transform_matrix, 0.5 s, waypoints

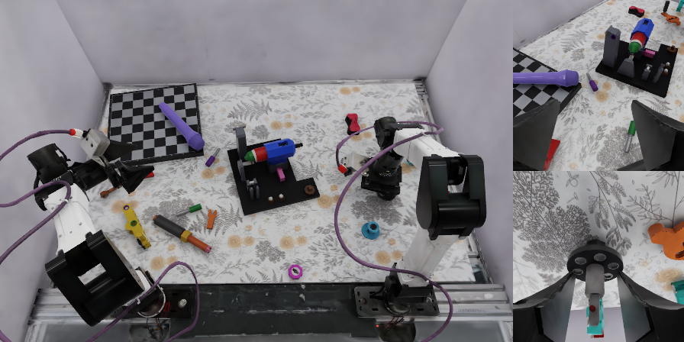R 307 -336 45, 0 0 -100, 98 -20 0, 45. L 299 322 237, 65 -75 -9, -75 -66 1, 80. Camera -181 24 963, 51 2 -86, 0 -100 -2
right matrix: 0.198 0.980 -0.003 0.307 0.980 -0.198 -0.002 -0.336 -0.003 -0.002 -1.000 0.045; gripper: 0.045
left matrix: 0.067 -0.754 0.653 0.299 -0.057 -0.656 -0.752 0.322 0.996 0.013 -0.087 0.237; gripper: 0.080

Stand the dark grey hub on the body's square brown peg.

right matrix: 0.198 0.980 0.006 0.306 0.980 -0.198 0.003 -0.335 0.004 0.005 -1.000 0.045; gripper: 0.004
left matrix: 0.067 -0.753 0.654 0.299 -0.059 -0.657 -0.751 0.322 0.996 0.012 -0.088 0.236
